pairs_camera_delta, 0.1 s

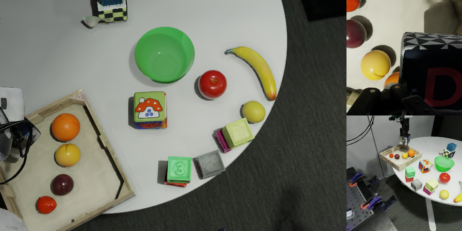R -357 33 928, -1 24 97, -75 -64 15, 69. Camera 1070, 0 -27 -96

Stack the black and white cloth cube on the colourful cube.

position x=+54 y=-5 z=-16 rotation rx=-1.4 ry=+0.4 rz=-2.1 grip=-40
